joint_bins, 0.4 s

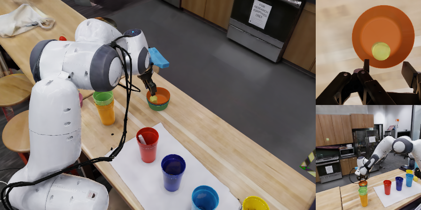R joints 25 27 -5 -110 -11 145 -127, 630 216 118, 19 -7 -98, -41 -91 -1, 56. Camera -75 -370 972, 55 42 -72, 61 -79 0

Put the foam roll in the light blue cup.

126 128 130 128 126 128 129 161
